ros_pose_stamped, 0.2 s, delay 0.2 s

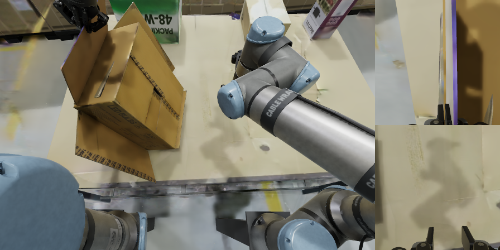R 450 -186 306, 0 -1 -100, -8 -100 1, 36. L 545 301 522, 3 34 -94, -8 -93 -35, 5. Camera 64 -4 900, 44 0 -90, 1 -100 1
right_pose: {position: {x: 0.4499, y: -0.1859, z: 0.3056}, orientation: {x: 0.999, y: -0.042, z: -0.002, w: 0.003}}
right_gripper: {position: 0.0356}
left_pose: {position: {x: 0.5449, y: 0.3007, z: 0.5216}, orientation: {x: -0.984, y: 0.042, z: -0.008, w: 0.176}}
left_gripper: {position: 0.0050}

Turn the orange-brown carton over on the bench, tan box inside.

right_pose: {position: {x: 0.4557, y: -0.1598, z: 0.3042}, orientation: {x: 0.999, y: -0.042, z: -0.001, w: 0.002}}
right_gripper: {position: 0.0364}
left_pose: {position: {x: 0.5470, y: 0.3364, z: 0.5103}, orientation: {x: -0.988, y: 0.043, z: -0.006, w: 0.149}}
left_gripper: {position: 0.0000}
